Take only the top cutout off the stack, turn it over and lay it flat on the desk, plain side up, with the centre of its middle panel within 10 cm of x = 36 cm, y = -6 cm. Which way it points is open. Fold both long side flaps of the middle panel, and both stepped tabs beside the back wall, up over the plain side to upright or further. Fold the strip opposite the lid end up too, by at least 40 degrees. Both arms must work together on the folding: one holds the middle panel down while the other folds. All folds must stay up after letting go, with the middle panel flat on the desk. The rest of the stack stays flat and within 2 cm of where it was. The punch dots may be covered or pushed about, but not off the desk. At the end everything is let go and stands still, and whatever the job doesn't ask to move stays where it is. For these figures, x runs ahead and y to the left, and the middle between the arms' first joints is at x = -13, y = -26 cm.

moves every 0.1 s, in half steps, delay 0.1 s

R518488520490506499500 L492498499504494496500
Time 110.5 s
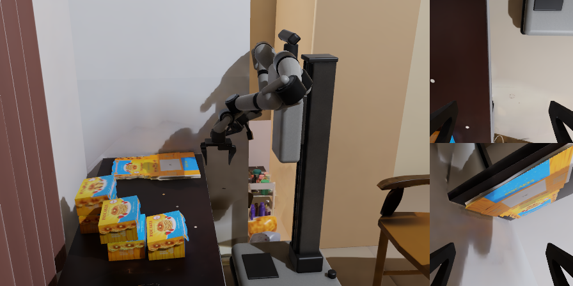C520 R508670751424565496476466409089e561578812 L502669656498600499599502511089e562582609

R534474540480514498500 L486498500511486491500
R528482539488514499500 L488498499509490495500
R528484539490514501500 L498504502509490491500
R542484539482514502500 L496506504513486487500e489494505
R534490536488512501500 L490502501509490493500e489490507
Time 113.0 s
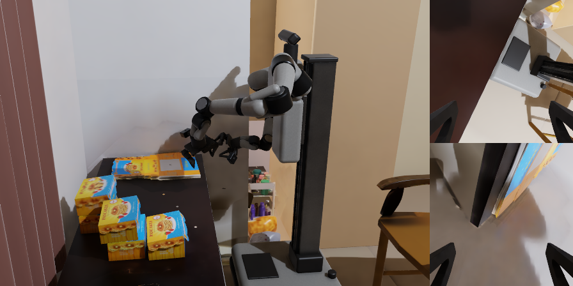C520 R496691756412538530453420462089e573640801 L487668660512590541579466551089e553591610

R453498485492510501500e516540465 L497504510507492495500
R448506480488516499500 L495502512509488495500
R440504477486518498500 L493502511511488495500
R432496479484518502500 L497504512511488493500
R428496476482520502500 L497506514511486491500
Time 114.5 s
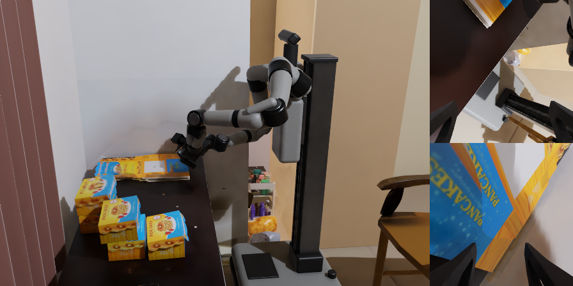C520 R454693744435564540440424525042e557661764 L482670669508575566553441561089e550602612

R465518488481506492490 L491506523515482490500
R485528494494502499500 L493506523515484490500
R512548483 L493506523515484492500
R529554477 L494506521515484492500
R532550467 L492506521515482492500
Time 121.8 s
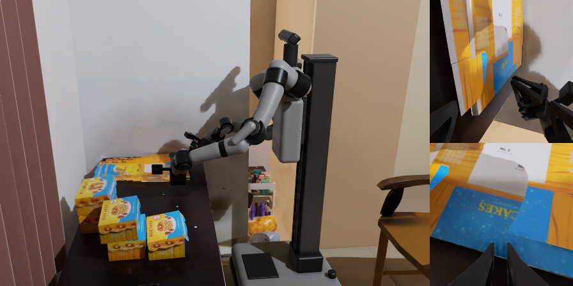C520 R464699735429565471461499592012e581665763 L456687688479537590499408538089e535626632

R510528503e510498505
R508518503e505498509
R512522503
R515526506
R517530506
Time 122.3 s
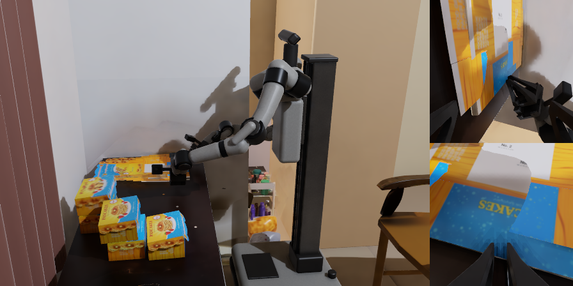C520 R464701734428563470461500592012e582665763 L456687688479537590499408538089e535626632

R519530506
R521532508501500494500
R523536509501500492500
R523538509501500490500
R527542511501502490500
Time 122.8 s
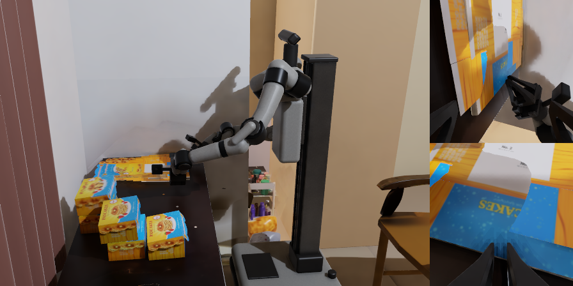C520 R464702734427560469461499592012e583665763 L456687688479537590499408538089e535626632

R525540511503502490500
R525540511503502488500
R525540509501500488500
R525540509501500488500
R525540511503502488500
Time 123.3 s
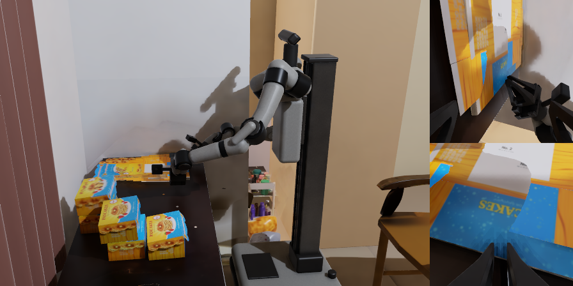C520 R464702734426560469461500592012e584665763 L456687688479537590499408538089e535626632

R525540511503502488500
R525540509503500488500
R525540509503500488500
R525540511503502488500
R531548511503502488500
R535556512503500488500
R541562514503500488500
R546568517504502484500
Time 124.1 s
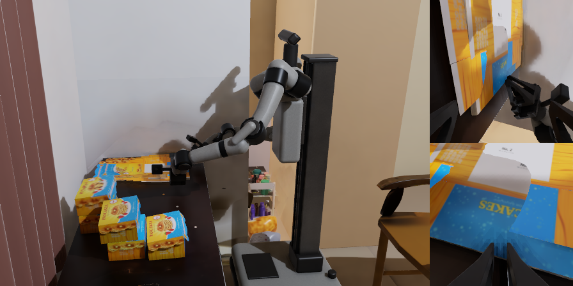C520 R464702734425558468461499592012e585665763 L456687688479537590499408538089e535626632

R552568520504502482500
R556570520504502480500
R562570523504502480500
R564570523504502480500
R566570521504502478500e532488522
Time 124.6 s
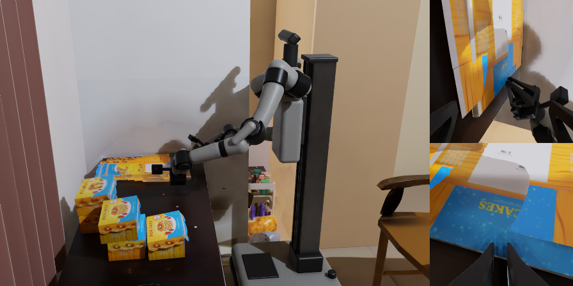C520 R465702735423556468461499592012e587664763 L456687688479537590499408538089e535626632

R568572519505502476500e531488526
R570572520506500479500
R570572520506500479500
R569572517505502476500
R569572517505502476500
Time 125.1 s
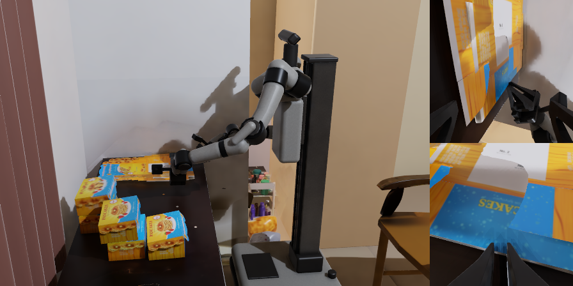C520 R469702737423555468461498592012e591663767 L456687688479537590499408538089e535626632

R563572515505502476500
R553560514502502480500e518488522
R557560514504500480500e521486528
R555560514506500483500
R555560514504500482500
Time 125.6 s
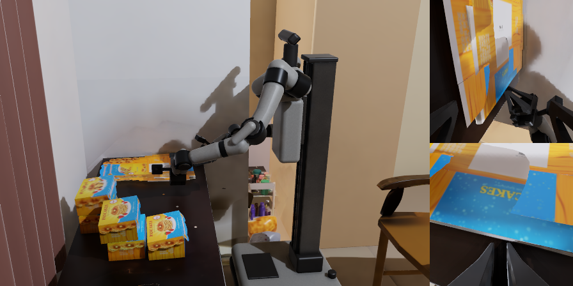C520 R474703738424557468461499592012e593661770 L456687688479537590499408538089e535626632

R557560514504502480500
R553560514504502480500e516490518
R500500500500500500500
R500500500500500500500
R504506500
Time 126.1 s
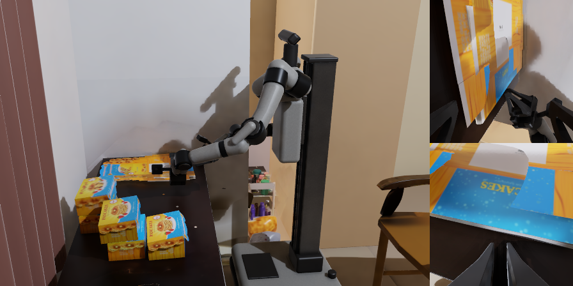C520 R475703739424557469461499592012e594660772 L456687688479537590499408538089e535626632

R506508501
R504506500
R501488506501506494500
R497472512501510492500
R478476522501514490500
R459484530501516492500
R448490537503516492500e446512494
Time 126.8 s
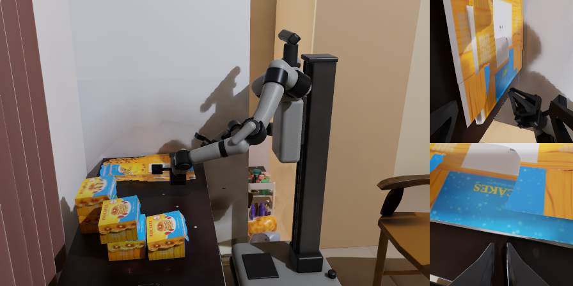C520 R473701741426562474467500594012e592661771 L456687688479537590499408538089e535626632

R450498537501516490500e442510496
R469508523500510496500
R491518513
R512532505
R522538504
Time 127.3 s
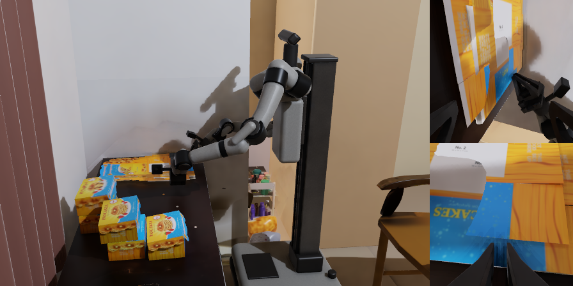C520 R465701747425564481475500597012e583663770 L456687688479537590499408538089e535626632

R527544507
R533552508501500492500
R539560508501500488500
R545566511502500486500
R553566512502500484500
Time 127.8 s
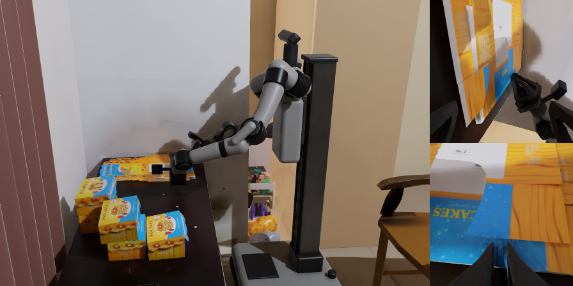C520 R465702747422559480475500597012e586663770 L456687688479537590499408538089e535626632

R559568514502500482500e530490517
R565568517502500480500e532488522
R569570517504502480500
R569570517504502478500
R570570520505502476500
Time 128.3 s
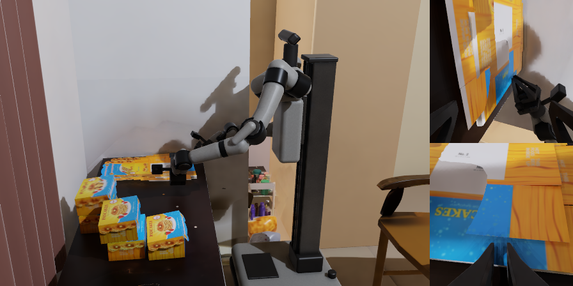C520 R467702748420556479475500597012e589662772 L456687688479537590499408538089e535626632

R570572520505502476500
R571574518505500476500
R569570517502500478500e530484519
R569568517502502478500e530484521
R557554514505502476500
